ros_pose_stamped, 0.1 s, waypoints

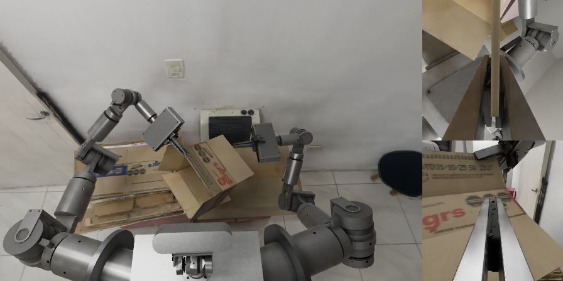R 407 -157 487, -9 100 0, 100 9 0, 0. L 357 57 538, -71 -65 -26, 43 -70 57, 2. Camera -105 -32 1431, 50 -2 -87, -3 -100 0
right_pose: {position: {x: 0.4072, y: -0.1568, z: 0.4873}, orientation: {x: -0.476, y: -0.523, z: -0.478, w: 0.520}}
right_gripper: {position: 0.0000}
left_pose: {position: {x: 0.3571, y: 0.0574, z: 0.5383}, orientation: {x: 0.793, y: 0.044, z: -0.469, w: 0.387}}
left_gripper: {position: 0.0017}

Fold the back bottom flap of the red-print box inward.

right_pose: {position: {x: 0.4007, y: -0.1494, z: 0.4151}, orientation: {x: -0.474, y: -0.527, z: -0.472, w: 0.525}}
left_pose: {position: {x: 0.3569, y: 0.0576, z: 0.5384}, orientation: {x: 0.789, y: 0.043, z: -0.474, w: 0.389}}
left_gripper: {position: 0.0000}
